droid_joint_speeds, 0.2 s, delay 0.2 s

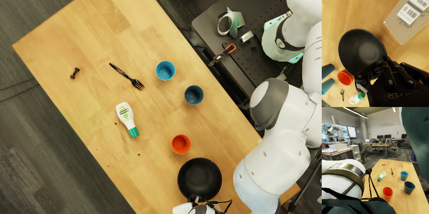R joints 28 62 -5 -66 2 112 84, 618 289 80, -23 -14 -96, 83 49 -27, 5. Camera 545 -34 1166, -3 -3 -100, -81 58 1

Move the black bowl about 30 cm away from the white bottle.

[0.00, 0.00, 0.00, 0.00, -0.01, 0.00, 0.00, 1.00]
